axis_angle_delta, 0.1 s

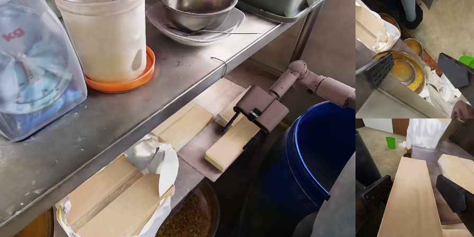R 369 -273 58, 11 87 -48, 98 -1 21, 82. L 302 436 431, -4 -6 -100, -70 71 -1, 82. Camera 126 277 775, 46 -49 -74, -73 -68 0

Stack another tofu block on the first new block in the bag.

right position: 0.6 0.0 -1.3; rotation: 0.02 1.00 -0.01 2.4
